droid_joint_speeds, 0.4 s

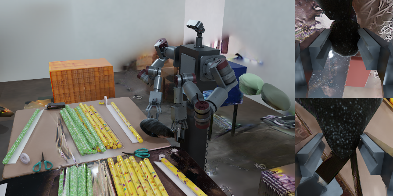R joints 152 -103 -128 -78 29 97 15, 314 68 60, 30 41 -86, 82 -57 1, 44. L joints 29 51 -30 -126 -79 113 -13, 265 387 75, -2 12 -99, -99 -13 0, 33. Camera 936 1678 855, -32 -88 -34, -94 34 0

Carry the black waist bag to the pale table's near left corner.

[0.07, -0.09, -0.02, 0.28, 0.02, -0.19, -0.09, 0.73, 0.22, -0.11, -0.15, -0.07, 0.10, 0.03, 0.06, 0.88]
